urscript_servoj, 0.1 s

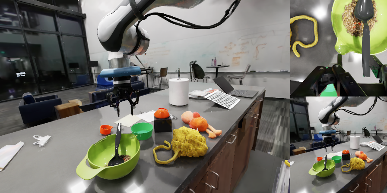R joints 3 10 10 -108 7 111 46, 544 152 182, -17 10 -98, 59 80 -3, 51. Camera 106 410 382, 74 -62 -26, -66 -75 -6
servoj([0.0480, 0.1740, 0.1794, -1.8875, 0.1138, 1.9291, 0.8090])
rq_move(108)

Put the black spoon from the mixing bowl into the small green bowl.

servoj([0.0757, 0.2757, 0.1930, -1.8334, 0.1347, 1.9974, 0.8816])
rq_move(109)
